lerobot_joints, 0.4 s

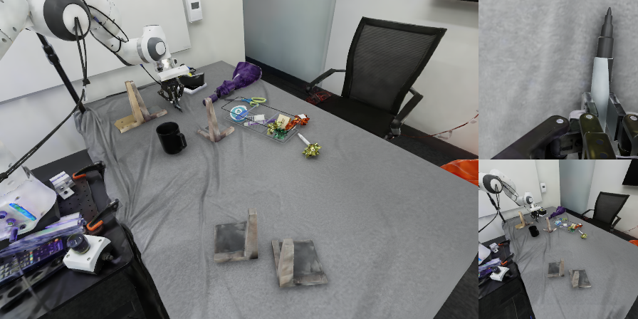R joints 27 60 8 -74 -19 126 -46, 610 360 15, -1 -17 -98, -100 4 1, 15. Camera 263 -713 611, 40 62 -68, 81 -59 -6
{"j1.pos": 26.9, "j2.pos": 60.2, "j3.pos": 8.1, "j4.pos": -73.5, "j5.pos": -19.2, "j6.pos": 126.3, "j7.pos": -46.0, "grip.pos": 17}

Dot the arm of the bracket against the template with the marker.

{"j1.pos": 30.1, "j2.pos": 50.4, "j3.pos": 6.2, "j4.pos": -83.8, "j5.pos": -20.7, "j6.pos": 129.5, "j7.pos": -32.7, "grip.pos": 0}
